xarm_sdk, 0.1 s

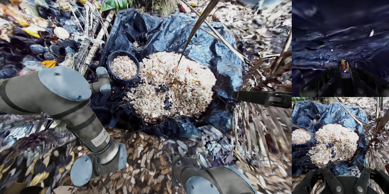R 370 -340 534, 50 1 -87, -2 -100 -3, 88. L 594 459 13, 0 23 -97, 100 -6 -2, 28. Camera 228 -40 803, 36 11 -93, 13 -99 -7
right.set_servo_cartesian([369.7, -339.8, 533.7, -178.3, -29.7, -1.8])
right.set_gripper_position(850)
left.set_servo_cartesian([594.3, 459.4, 13.1, -179.1, -13.5, 86.1])
left.set_gripper_position(271)

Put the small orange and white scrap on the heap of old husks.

left.set_servo_cartesian([594.2, 460.4, 8.3, -179.0, -13.4, 86.1])
left.set_gripper_position(272)
